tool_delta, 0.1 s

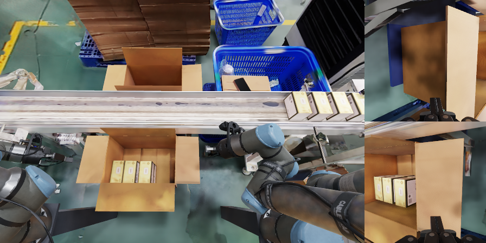R 100 753 175, -55 83 2, 83 55 0, 0. L -546 871 176, 76 65 0, 65 -76 0, 0. Camera 802, 0 92 40, 100 0 0

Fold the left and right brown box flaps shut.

R500555521516499501499 L500495520499499501499
